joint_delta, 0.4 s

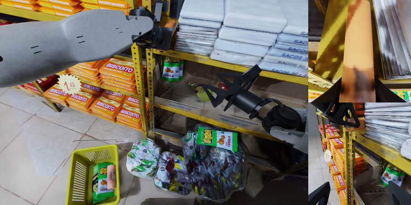R joints -69 -77 93 130 -72 13 -13, 522 -135 882, 74 67 -3, 67 -74 0, 75. L joints 92 44 -90 -108 122 25 -50, 678 31 928, 72 -29 -63, -34 -94 5, 37. Torso joints -533. Base. Camera 164 59 1241, 60 0 -80, 0 -100 0

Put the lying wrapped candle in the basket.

R500500500500500500500501 L500534502438509488480489 B500500500
